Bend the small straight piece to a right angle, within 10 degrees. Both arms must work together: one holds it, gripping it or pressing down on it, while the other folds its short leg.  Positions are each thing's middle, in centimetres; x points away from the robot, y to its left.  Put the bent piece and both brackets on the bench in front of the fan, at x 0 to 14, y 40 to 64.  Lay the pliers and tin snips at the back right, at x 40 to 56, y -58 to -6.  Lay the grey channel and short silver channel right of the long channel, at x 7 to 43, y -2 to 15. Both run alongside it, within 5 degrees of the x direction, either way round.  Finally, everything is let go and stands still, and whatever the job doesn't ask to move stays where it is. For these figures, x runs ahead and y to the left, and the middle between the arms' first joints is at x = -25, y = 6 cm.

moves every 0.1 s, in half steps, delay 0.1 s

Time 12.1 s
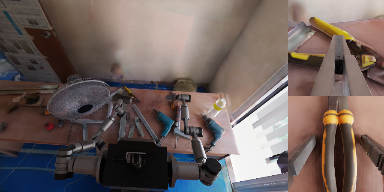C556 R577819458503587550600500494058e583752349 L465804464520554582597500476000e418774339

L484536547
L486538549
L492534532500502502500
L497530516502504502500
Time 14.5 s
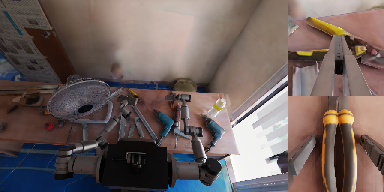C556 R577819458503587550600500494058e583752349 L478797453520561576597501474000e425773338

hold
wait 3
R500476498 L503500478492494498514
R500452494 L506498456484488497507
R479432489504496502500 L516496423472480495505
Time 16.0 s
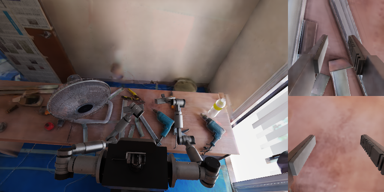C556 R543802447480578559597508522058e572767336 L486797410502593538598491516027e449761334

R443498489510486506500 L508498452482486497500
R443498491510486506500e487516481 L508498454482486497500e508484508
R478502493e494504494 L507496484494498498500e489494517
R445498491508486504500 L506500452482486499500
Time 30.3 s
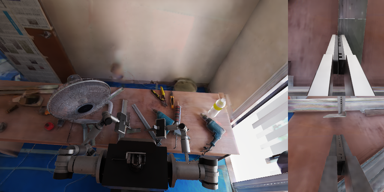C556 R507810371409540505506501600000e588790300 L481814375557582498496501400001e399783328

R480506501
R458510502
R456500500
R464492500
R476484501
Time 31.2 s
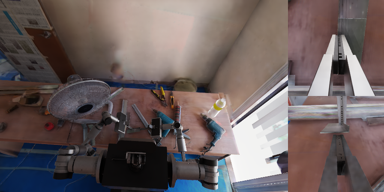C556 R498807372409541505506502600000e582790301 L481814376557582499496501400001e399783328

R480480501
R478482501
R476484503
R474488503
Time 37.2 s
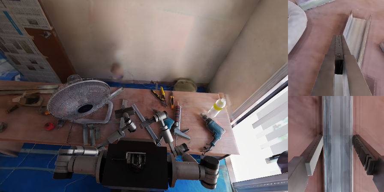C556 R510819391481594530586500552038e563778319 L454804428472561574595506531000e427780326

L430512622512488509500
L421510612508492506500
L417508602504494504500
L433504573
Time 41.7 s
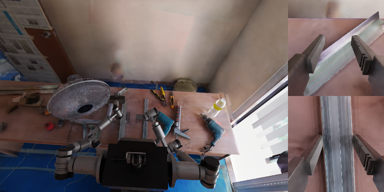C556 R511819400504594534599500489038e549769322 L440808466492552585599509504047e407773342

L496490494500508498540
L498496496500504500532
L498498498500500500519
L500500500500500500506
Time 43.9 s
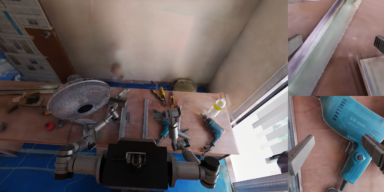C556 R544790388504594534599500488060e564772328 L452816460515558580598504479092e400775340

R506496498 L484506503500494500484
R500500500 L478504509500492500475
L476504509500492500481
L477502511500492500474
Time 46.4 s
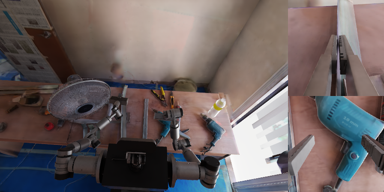C556 R546789388504594534599500488060e565772328 L452816466507557582599503489003e408772343

L502504498
L502504498
L500504498
hold
L500504498
hold
R483506489506484504495 L501504514
R465510478510468510495 L501504528
R452516466513458513490 L502500536
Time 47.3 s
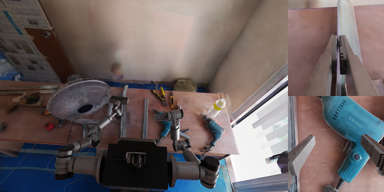C556 R543789387499593537600502497058e566774326 L453816468508557582599503488004e409771344

R446516463517452513492 L500500536
R446518461517450513489 L505470524508496500497
R446518461515450515492 L508444510514492499498
R446518461515450515489 L514446499510492500498
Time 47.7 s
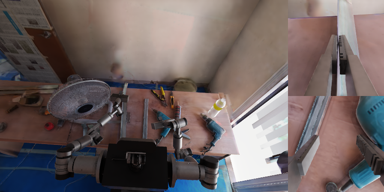C556 R530793378472586543592511538045e571784312 L452812473504555584600504492002e413767347

R446516461517450515491 L524448497506492500500
R446518461517450515488 L516470497
R446518461515450513491 L506492498
R442522461515452513488
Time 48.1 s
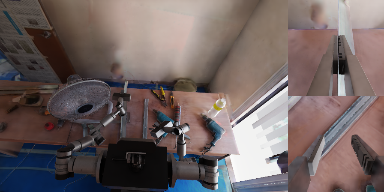C556 R519795371450577539573513568033e577789301 L456806472502552585600504495002e416767347

R436524461515452515491
R426532462515450515487
R418536464515450515490
R406546467515452513488
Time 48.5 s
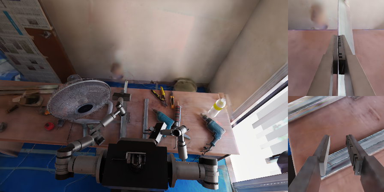C556 R502802362428565523536508593018e581792294 L456806473502552585600504495002e416767347

R396552469515454513491
R401552475511464511488
R409550482508472510491
R433540491504484504500
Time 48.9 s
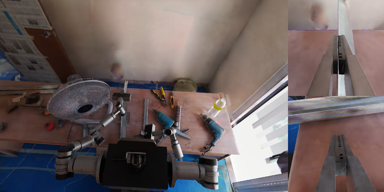C556 R484812357419559508511502599000e579792294 L456806473502552585600504495002e416767347

R454530498
R478514501
R494504498
hold
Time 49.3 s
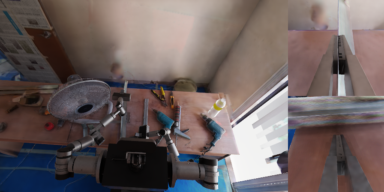C556 R476817356418558504506501600000e574791295 L456806473502552585600504495002e416767347

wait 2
R484500503
R468500504
R464498502
R466500502
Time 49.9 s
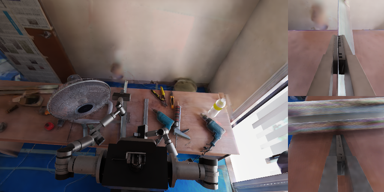C556 R472817357418558505506501600000e572790296 L456806473502552585600504495002e416767347

R474500501
R480500501
R484500501
R486500501
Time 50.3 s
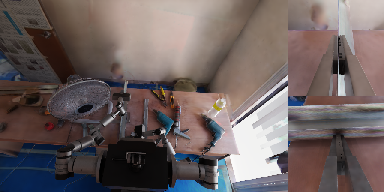C556 R467817357418558505506501600000e569789297 L456806473502552585600504495002e416767347

R492500500
hold
R518488501 L513498483498500496500
R536476500 L526496465498500492500
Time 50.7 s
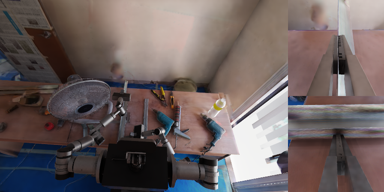C556 R466817357418558505506501600000e569789298 L456805472502552585600504495002e416768346

R564466505500502498514 L543498440497500488500
R584458508500506496507 L554498419497502486500
R605454515500512492511 L564500411497502484500
R617454518500514490508 L566504413497500482500
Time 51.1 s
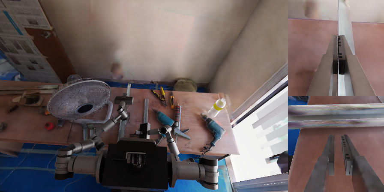C556 R480809359420559507510501600010e576790298 L466804459507553585600494495002e417775338

R623456522499518488517 L576510416497500478500
R623456522497520486512 L580516418495500476500
R622458528495524486517 L584520422495500474500
R622460534495528484512 L585520428497502474500
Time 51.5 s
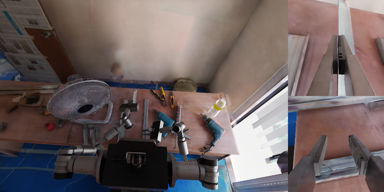C556 R506799363427566517524502597031e587790301 L481806442516553583598478495002e423781326

R624466538495532482519 L558532451497502482500
R624468542493536480514 L531542474498500490500e514510467
R616470542493536482518 L511538489
R610472541493534484512 L504532496
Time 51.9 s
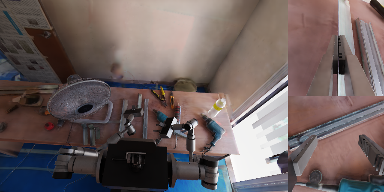C556 R532792371442576529547502588056e595787309 L492813433523552582594467495002e427784318

R581480528495526488510 L500516500500500500524
R555484519498518490505 L500506500500500500524
R528494509498508494500 L500502500500500500516
R506496504
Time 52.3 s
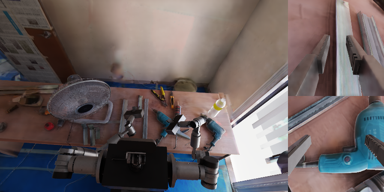C556 R547788376454581535561501579069e599783316 L493815433523552582594467495023e427784317

R500500500
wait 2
L496478490
L491458482
L474444463
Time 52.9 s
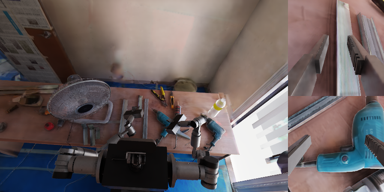C556 R547787376454582535562500579069e600782317 L492812432523552582594467495024e427785316

L457438446
L449444438
L445448437
L458462450
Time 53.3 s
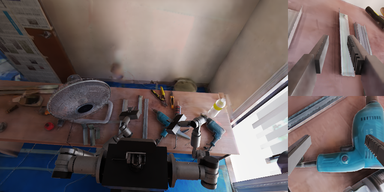C556 R547787376454582535562500579069e600782317 L483799421523552582594467495024e423788310

L470474463
L485488483
L496498496
hold
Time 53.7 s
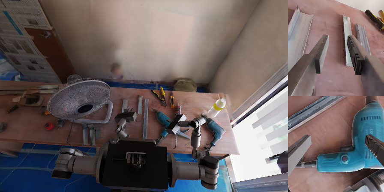C556 R547787376454582535562500579069e600782317 L478794415523552582594466495024e420790306

hold
hold
hold
hold
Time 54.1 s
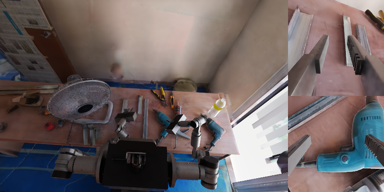C556 R547787376454582535562500579069e600782317 L478794415523552582594466495024e420790306

hold
hold
hold
hold
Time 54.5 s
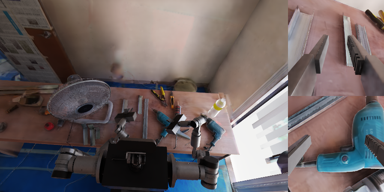C556 R547787376454582535562500579069e600782317 L478794415523552582594466495024e420790306

hold
hold
hold
hold
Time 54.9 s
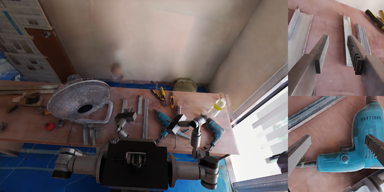C556 R547787376454582535562500579069e600782317 L478794415523552582594466495024e420790306

done
